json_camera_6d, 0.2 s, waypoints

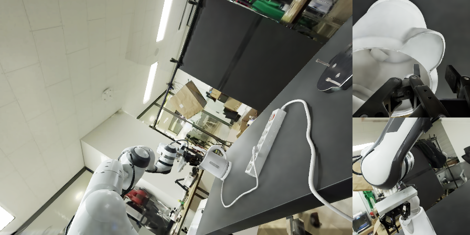R 199 325 1218, 94 35 6, -28 64 71, 42. Camera 315, -86 -48 13
{"arm": {"position": [0.199, 0.325, 1.218], "rotation": [-0.210, 0.682, -0.700, -0.281, 0.644, 0.712], "gripper": 0.042}}

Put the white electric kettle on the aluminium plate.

{"arm": {"position": [0.195, 0.324, 1.217], "rotation": [-0.211, 0.680, -0.702, -0.277, 0.647, 0.710], "gripper": 0.042}}
